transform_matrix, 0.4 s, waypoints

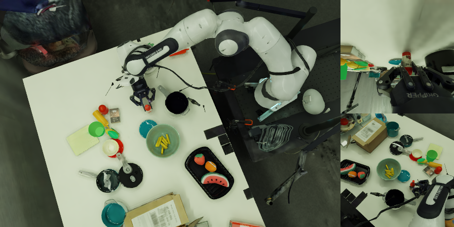R 618 -130 46, -4 76 -65, -100 0 5, 30. Camera 621 225 1452, -7 -20 -98, -95 33 0
matrix: -0.038 -0.999 -0.038 0.618 -0.653 -0.004 0.758 -0.130 -0.757 0.054 -0.652 0.046; gripper: 0.030

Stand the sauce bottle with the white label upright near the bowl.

matrix: -0.012 -1.000 0.006 0.625 -0.631 0.012 0.776 -0.135 -0.776 0.006 -0.631 0.044; gripper: 0.000
